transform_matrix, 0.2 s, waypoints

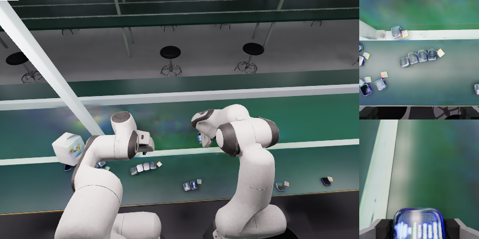R 560 -144 59, 2 39 -92, 100 0 3, 50. L 329 233 314, 0 2 -100, -1 -100 -2, 78. Camera -113 35 1107, 63 -3 -78, -6 -100 -1
right matrix: -0.008 1.000 0.025 0.560 0.923 -0.003 0.386 -0.144 0.386 0.026 -0.922 0.059; gripper: 0.050
left matrix: 1.000 -0.010 0.004 0.329 -0.010 -1.000 0.017 0.233 0.003 -0.017 -1.000 0.314; gripper: 0.078

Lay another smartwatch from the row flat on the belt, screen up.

right matrix: 0.003 1.000 -0.001 0.582 0.927 -0.002 0.376 -0.142 0.376 -0.002 -0.927 0.049; gripper: 0.045
